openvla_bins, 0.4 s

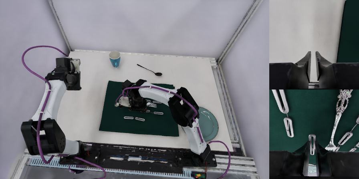R 54 126 986, 1 54 84, 5 -84 54, 12. L -312 -11 897, -1 -1 100, 100 1 1, 11. Camera 930, 1 -55 -84

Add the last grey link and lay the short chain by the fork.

115 130 133 128 128 128 16 128 128 128 128 128 128 29
